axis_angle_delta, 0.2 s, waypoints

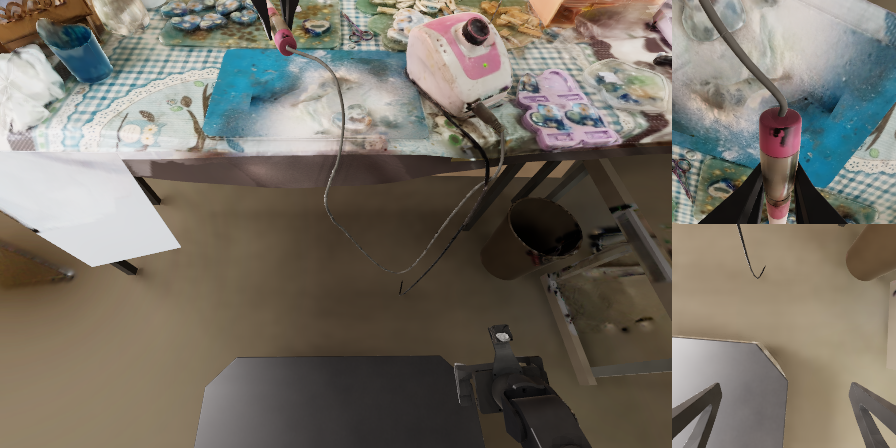R 267 -273 -334, 47 -8 -88, 9 -99 14, 99. L 631 92 82, 1 -2 -100, -36 93 -3, 21. Base. Camera 218 24 288, 50 -2 -86, -1 -100 2

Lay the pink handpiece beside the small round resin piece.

right position: 0.0 0.0 0.0; gripper: 10.0
left position: -0.5 0.1 -0.4; rotation: 0.09 0.00 -1.00 9.4; gripper: 0.0
base: 0.0 0.0 0.0
